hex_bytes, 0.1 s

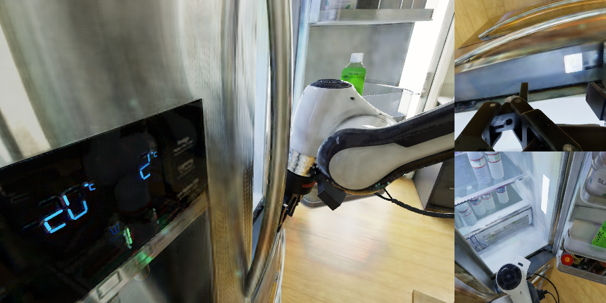R 126 413 482, -15 98 14, -63 1 -77, 65. Camera 581, -1 42 91, 100 3 0

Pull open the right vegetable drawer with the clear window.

69F7E18167806D77FF579
